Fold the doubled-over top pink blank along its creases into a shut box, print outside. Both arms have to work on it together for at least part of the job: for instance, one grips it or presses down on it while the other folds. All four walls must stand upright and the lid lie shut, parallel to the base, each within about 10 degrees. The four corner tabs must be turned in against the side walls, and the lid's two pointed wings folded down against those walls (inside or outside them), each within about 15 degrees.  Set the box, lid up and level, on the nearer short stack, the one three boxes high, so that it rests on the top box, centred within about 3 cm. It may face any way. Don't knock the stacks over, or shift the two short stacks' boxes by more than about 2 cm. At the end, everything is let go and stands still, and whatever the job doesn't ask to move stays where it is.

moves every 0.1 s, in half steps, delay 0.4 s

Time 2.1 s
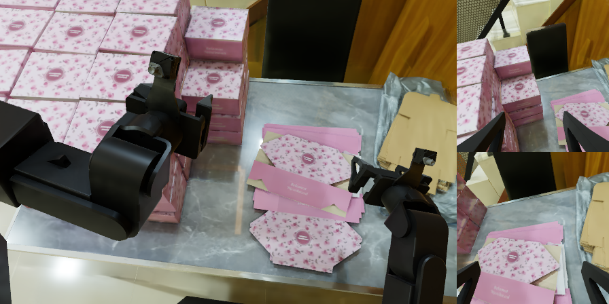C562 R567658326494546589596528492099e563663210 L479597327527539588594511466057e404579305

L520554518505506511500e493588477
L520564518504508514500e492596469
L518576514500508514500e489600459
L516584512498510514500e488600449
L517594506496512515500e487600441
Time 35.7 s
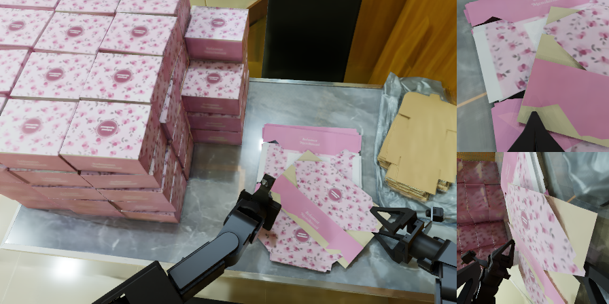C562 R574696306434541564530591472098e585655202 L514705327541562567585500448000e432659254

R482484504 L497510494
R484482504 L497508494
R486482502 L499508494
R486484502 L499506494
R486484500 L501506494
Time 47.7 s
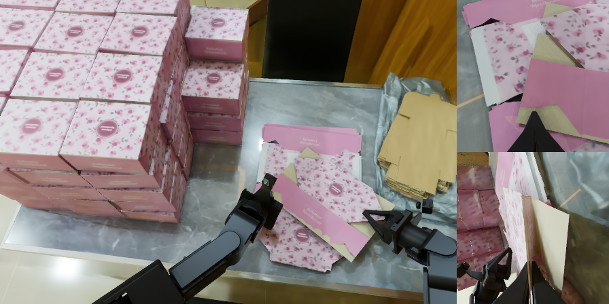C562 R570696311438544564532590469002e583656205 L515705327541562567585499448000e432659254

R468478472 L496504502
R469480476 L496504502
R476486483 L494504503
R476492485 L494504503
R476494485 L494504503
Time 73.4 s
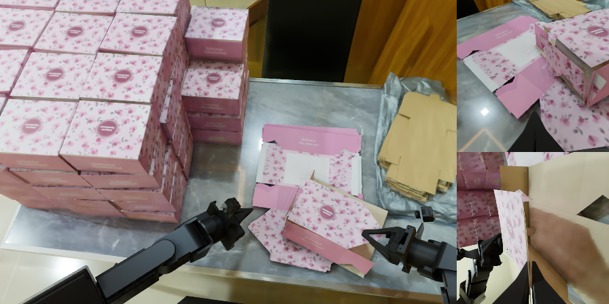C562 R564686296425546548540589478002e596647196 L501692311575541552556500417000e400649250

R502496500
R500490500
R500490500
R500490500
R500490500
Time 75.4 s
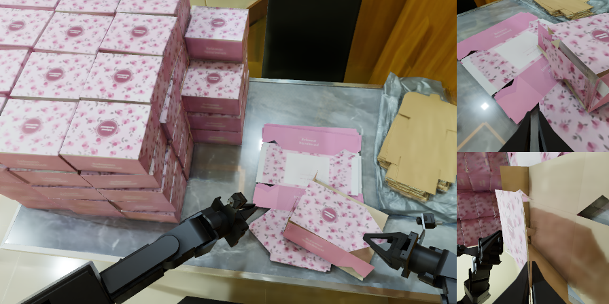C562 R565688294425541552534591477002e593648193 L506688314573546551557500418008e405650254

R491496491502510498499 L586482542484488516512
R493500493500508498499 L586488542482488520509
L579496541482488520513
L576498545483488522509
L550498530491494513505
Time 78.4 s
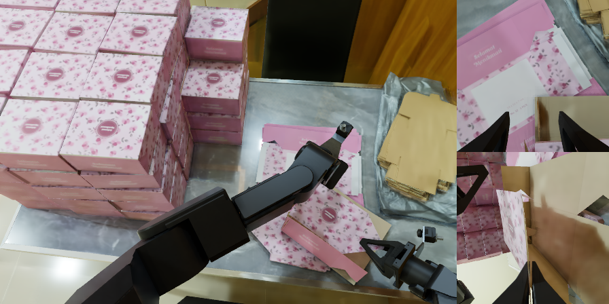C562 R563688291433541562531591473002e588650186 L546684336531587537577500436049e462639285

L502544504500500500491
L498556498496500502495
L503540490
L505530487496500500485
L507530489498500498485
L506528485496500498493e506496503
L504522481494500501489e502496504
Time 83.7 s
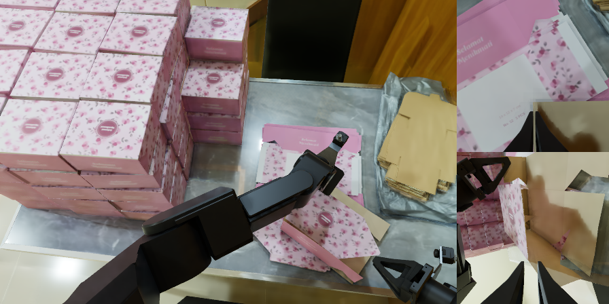C562 R568683279432542560530591470026e590644176 L547695336532587537577499436002e464637287

R459458545508496501530
R462488539506496501515
R469510530
R482528516
R495534513
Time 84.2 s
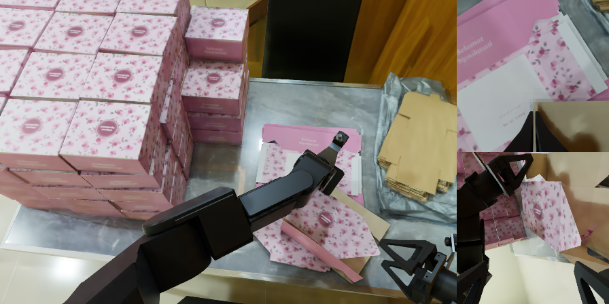C562 R564669284430542558531591471095e595642178 L547695336532587537577499436002e464637287

R507538505
R508536503e487512506
R508534503e485512506
R507534505
R505534509
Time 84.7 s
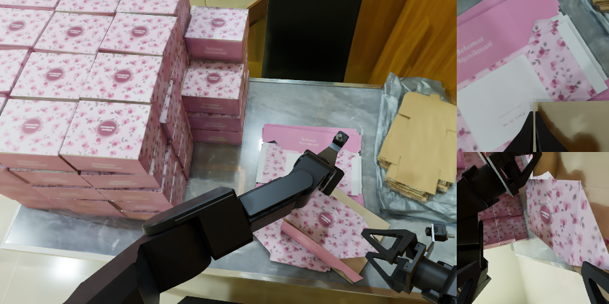C562 R559674287429540558531592474098e592645181 L547695336532587537577499436002e464637287

R501534512
R492532517
R490530519
R488526522
R486522522
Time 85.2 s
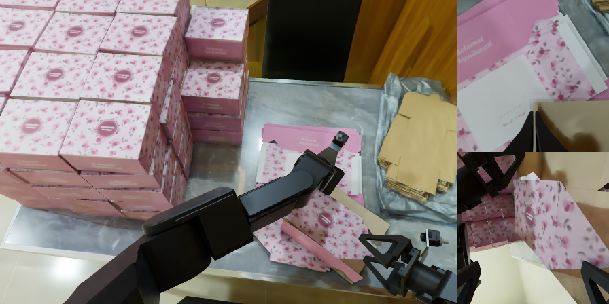C562 R560682286429541558531591474098e590647182 L547695336532587537577499436002e464637287

R486516520
R486514520
R492508517
R492504517
R492504519
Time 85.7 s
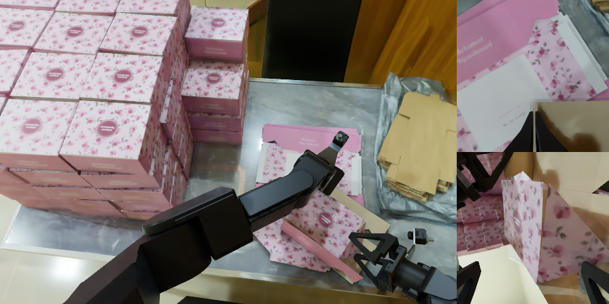C562 R556688289429541558531591473098e587650185 L547695336532587537577499436002e464637287

R492502517
R492502517
R492502515
R492500517
R492500517
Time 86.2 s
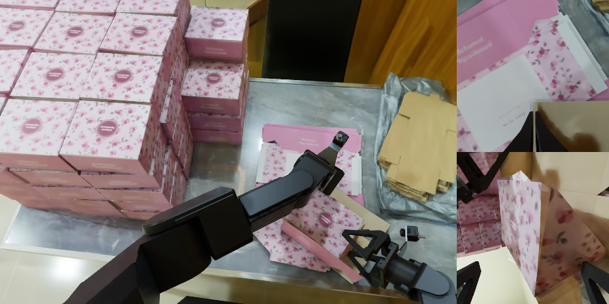C562 R554689291429540558531591474098e586651187 L547695336532587537577499436002e464637287

R496500515
R495500513
R497500510
R497500510
R499500510
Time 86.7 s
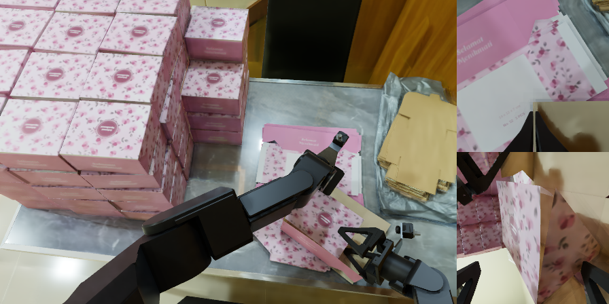C562 R552690292429540558531591474098e585652189 L547695336532587537577499436002e464637287

R499498510
R501498508
R500500504
hold
hold
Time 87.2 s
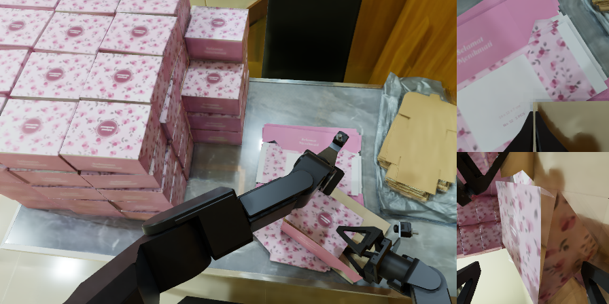C562 R552690293429540558531592474098e585652189 L547695336532587537577499436002e464637287

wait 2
R523500489
R548500476
R573504473
R591508473496504497500
R580512476494504497500
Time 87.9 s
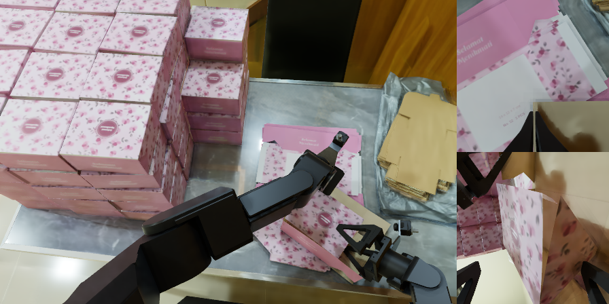C562 R552690294429540558531592475098e586652190 L547695336532587537577499436002e464637287

R562516482
R553518488
R552518494
R540508495
R531506504
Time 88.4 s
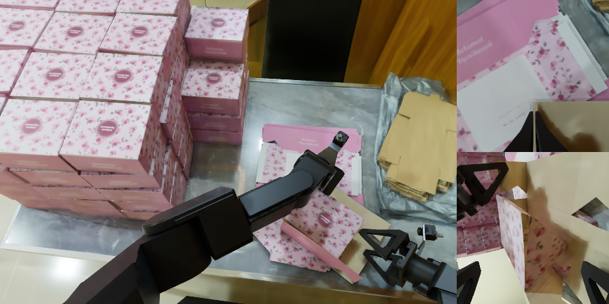C562 R565690291429540558531592475098e590649188 L547695336532587537577499436002e464637287

R523506507
R521512506
R516508500
R510508501
R504508503
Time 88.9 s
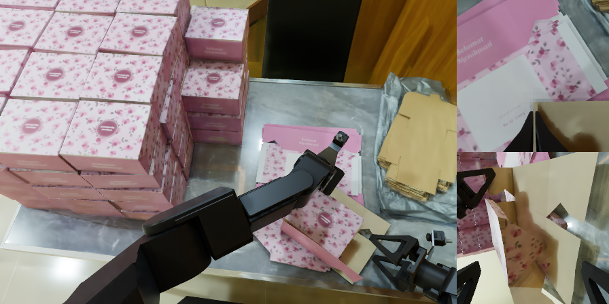C562 R571695290429541558531591473098e592648189 L547695336532587537577499436002e464637287

R502506504
R498504502
R494504503
R496502502
hold
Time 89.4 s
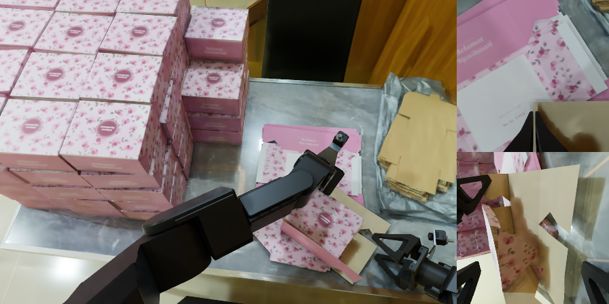C562 R573697291430541558531591473098e592649191 L547695336532587537577499436002e464637287

hold
hold
R493500507
R486500514
R478498517
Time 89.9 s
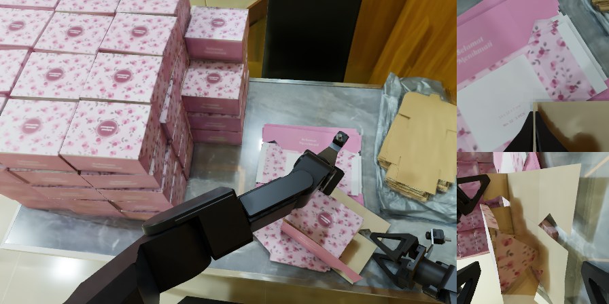C562 R572698291430541558531591473098e592649192 L547695336532587537577499436002e464637287

R476496517
R479486511
R481478506
R500500500500500500500
R500500500500500500500
R506508497494502501500
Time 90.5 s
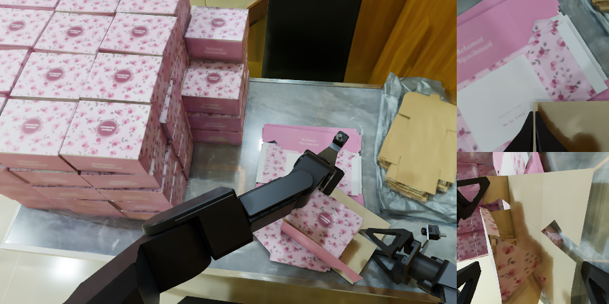C562 R570698294430542558531591472098e591650193 L547695336532587537577499436002e464637287

hold
R500496502
R500496502
R498490500504498500500
R498486498508496499500
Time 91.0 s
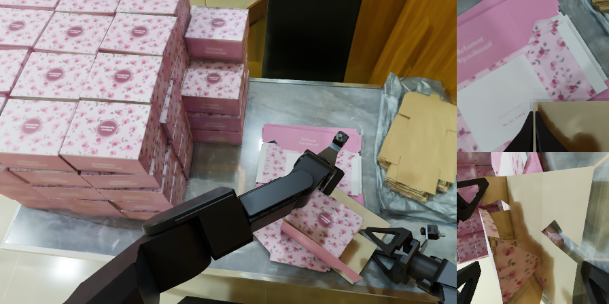C562 R570698294430542558531591471098e591650193 L547695336532587537577499436002e464637287

R494488499506498499500
R492492501
R490486501
R488484501
R486476500
R486470500
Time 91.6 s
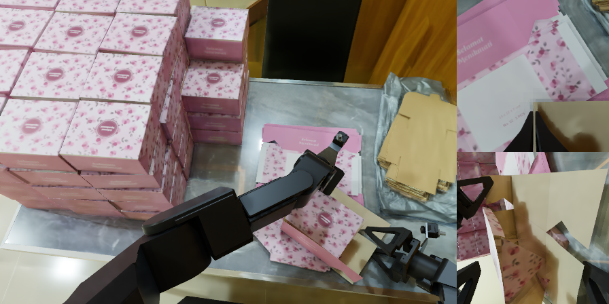C562 R569696294430541558531591473098e591650194 L547695336532587537577499436002e464637287

R486464504
R488466503
R484466504
R483468506
R481472508
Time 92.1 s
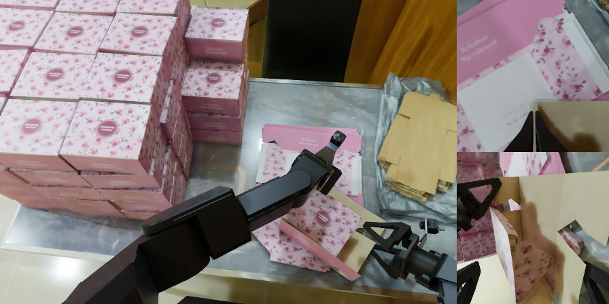C562 R567691296430541558531591473099e591650194 L546695337531588537577500437002e463637287

R479476511
R477482509
R479484513
R483486510
R485490510
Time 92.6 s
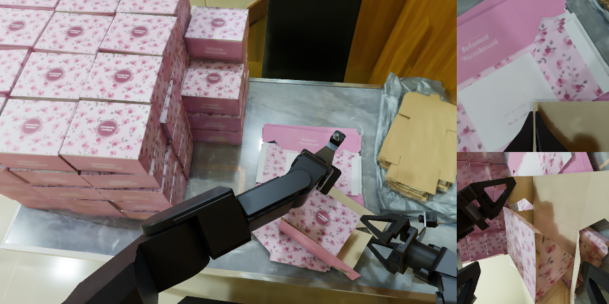C562 R564686298430541558531591473099e591650194 L546695337530588537578500437002e463637287

R485492510
R485492510
R485490508
R489494505
R489494505
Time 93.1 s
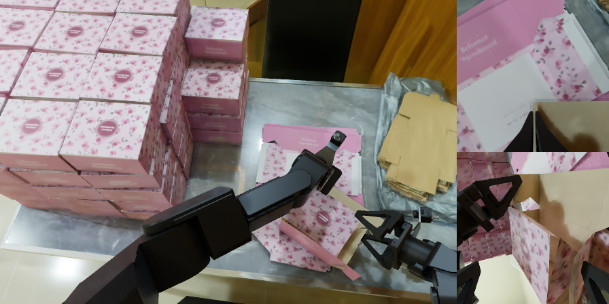C562 R561685300430541558531591473099e590651195 L546695337531588537577500437002e463637287

R493494505
R494494503
R496494500
R496496500
R496496500
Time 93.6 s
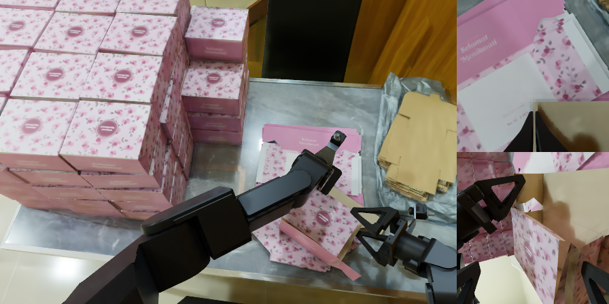C562 R559684301430541558531591473099e589652196 L546695337531588537577500437002e463637287

R496496500
R496496500
hold
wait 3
R498500502
R495500505
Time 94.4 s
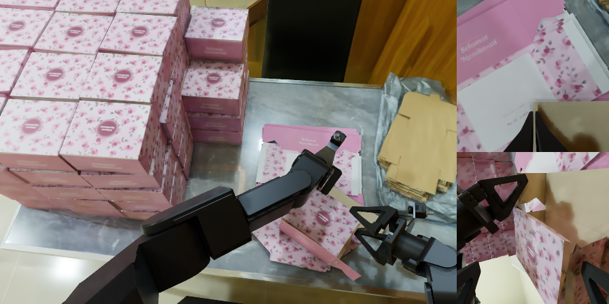C562 R558684302430541558531591474099e589652197 L546695337531588537577500437002e463637287

R493500505
R493498507
R497498504
R500498504
R516500480
R531500458
R536504433
R534512415
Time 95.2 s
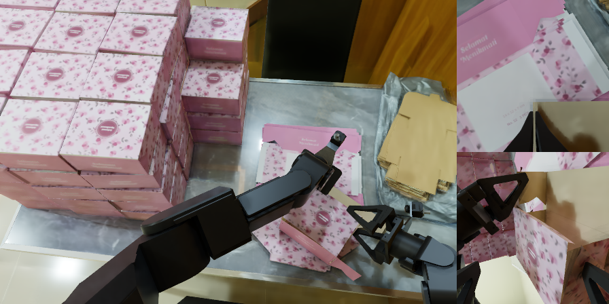C562 R557684302430541558531591474099e589652195 L546695337531588537577500437002e463637287

R526508414
R518500448
R508500449
R497500438
R493502422
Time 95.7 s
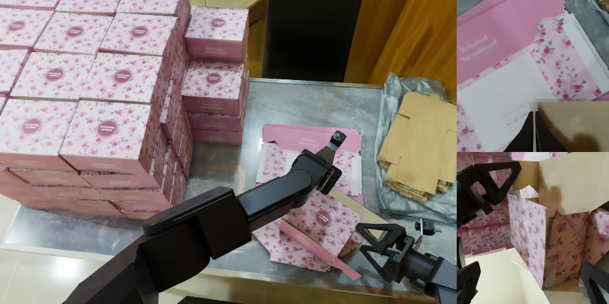C562 R561685288430540558531591474099e589648184 L546695337531588537577500437002e463637287

R475510424
R461502440e463488442
R461496458e465496460
R464498486
R465502510
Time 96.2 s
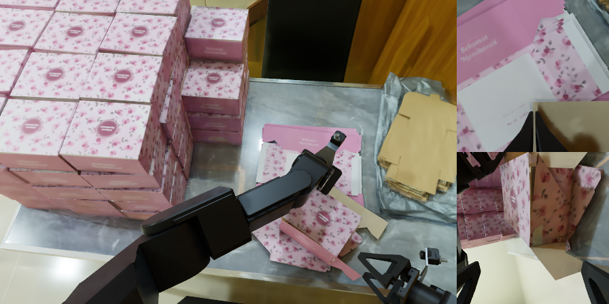C562 R559685275430541558532591474099e587645173 L546695337531588537577500437002e463637287

R473500525
R487494540
R513494541
R522502532
R521508524
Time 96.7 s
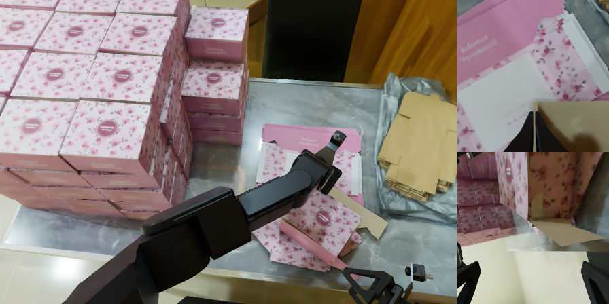C562 R548686272430541558531591473099e582645169 L546695337531588537577500437002e463637287

R523510525
R519506528
R516504530
R509506527
R507506525
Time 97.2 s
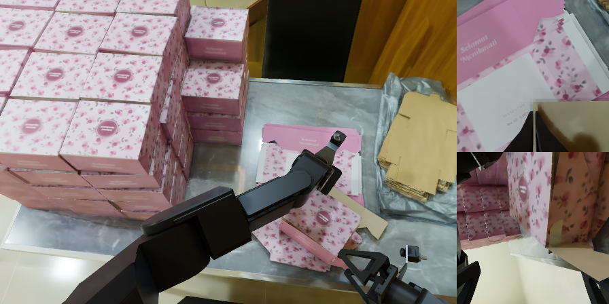C562 R550684281430540559531592475099e582649176 L546695337531588537577500437002e463637287

R505506522
R502506518
R503508510
R503508508
R501510510
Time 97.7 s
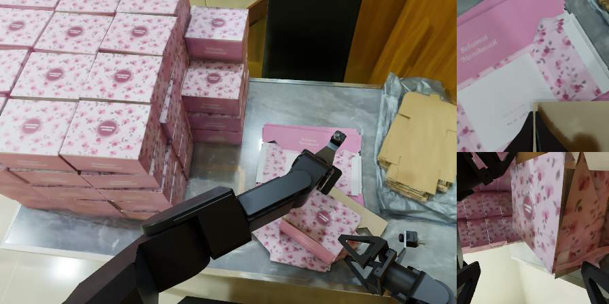C562 R550684288430539559531592475099e583651182 L546695337531588537577500437002e463637287

R501506508
R499506508
R498508504
R497506506
R499506506
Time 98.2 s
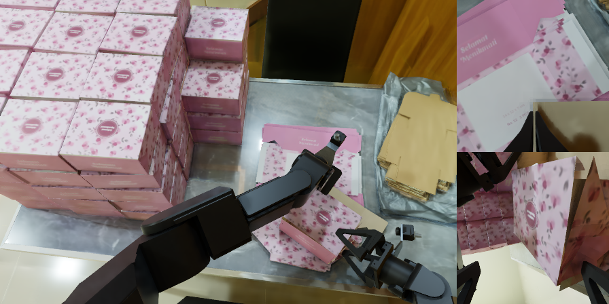C562 R550684291429540558531592476099e583652185 L546695337531588537577500437002e463637287

R498508504
R500508504
R502508502
R502506502
R502508500
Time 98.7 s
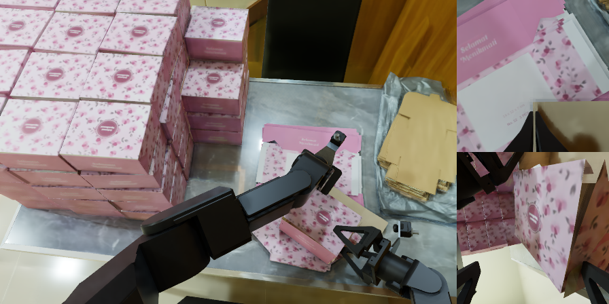C562 R549684292429540558532592476099e583653186 L546695337531588537577500437002e463637287

R502508500
R502506500
hold
hold
hold
hold
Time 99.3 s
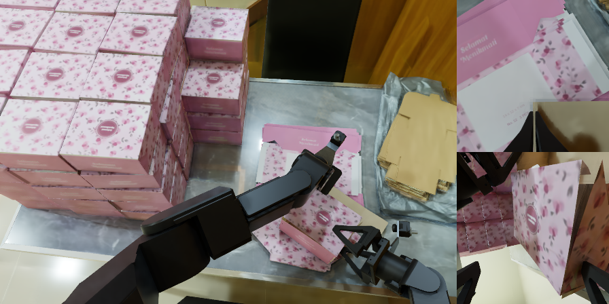C562 R549684292429540558531592475099e583653187 L546695337531588537577500437002e463637287

R527510489500500500476
R554518479500500500476
R552520480496502500486
R565522490494500499476
R570522494496496500476
R591530499494498499487
R571514506
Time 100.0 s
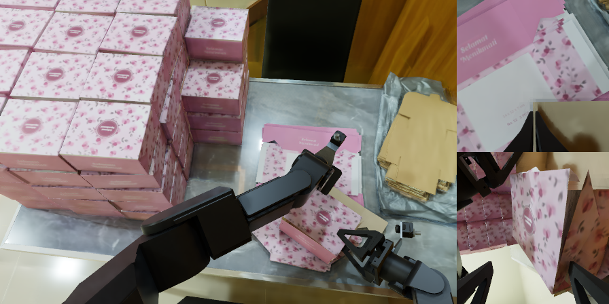C562 R554686291429540559531592476074e584652187 L546695337531588537577500437002e463637287

R564514514498500498486
R563518519498496500486
R584528528496498500492
R567516518
R552526516494500501500
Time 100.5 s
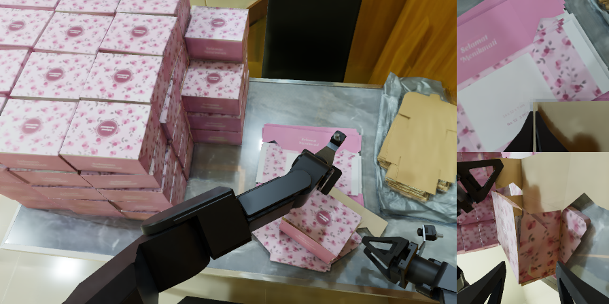C562 R565691290426540554531592475043e591649191 L546695337531588537577500437002e463637287

R540524515
R547526521496500500500
R545514519498498500500
R533512508
R525512507e524484519
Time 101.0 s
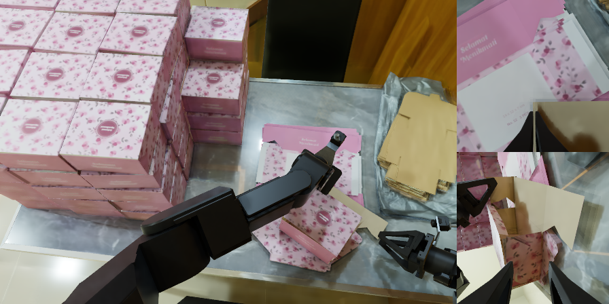C562 R577697296424540551531592474034e595649200 L546695337531588537577500437002e463637287

R519512504e524484517
R523512503
R521508508
R517504508
R511508507
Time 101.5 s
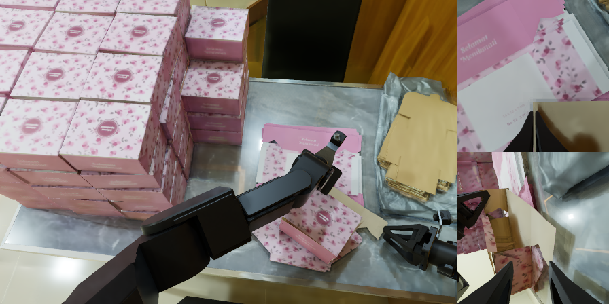C562 R581701299422540549531592475034e597648208 L546695337531588537577500437002e463637287

R504510503
R502508502e513490509
Re513490505
R505500495
R520494500
